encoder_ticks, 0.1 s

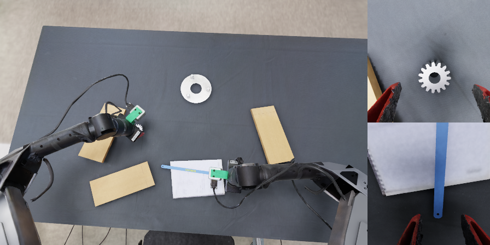R joints 16 139 -46 -28 -89 12, 297 -173 57, 1 5 -100, 99 -13 0, 39. L joints -25 142 -78 23 68 -26, 485 199 64, 20 -17 -97, -65 -76 0, 70. Camera 310 -7 872, 24 1 -97, -1 -100 -1
2229,3635,1520,1732,1033,2181,39,1766,3664,1160,2313,2825,1747,70

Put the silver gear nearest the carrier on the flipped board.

2229,3635,1520,1732,1033,2181,40,1792,3678,1127,2333,2807,1759,70
